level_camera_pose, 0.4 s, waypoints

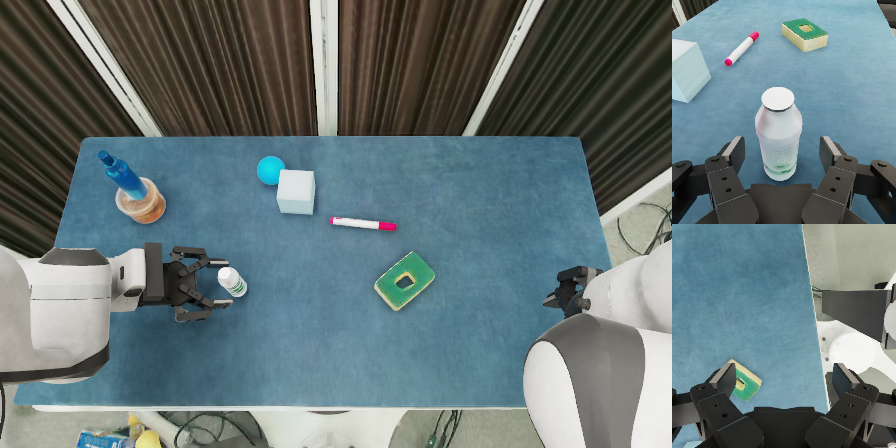R 268 578 76, -2 100 0, -19 -1 -98, 85. L -226 807 211, 80 58 16, 20 0 -98, 66. Camera 877, -1 93 38, 100 2 0
R567644269498600500481499402085 L443702303580558516520500402066

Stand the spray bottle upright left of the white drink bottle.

L444701304580558516520500402066
